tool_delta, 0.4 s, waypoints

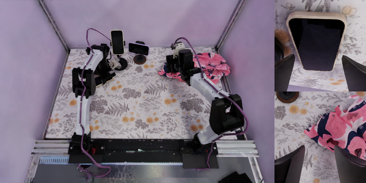R 180 773 624, -22 51 83, 97 -1 26, 56. L -273 926 648, -1 100 0, 48 1 -88, 86. Camera 955, -3 87 50, 100 3 0

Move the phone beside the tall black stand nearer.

R499500500500500500501 L500498513500500500500
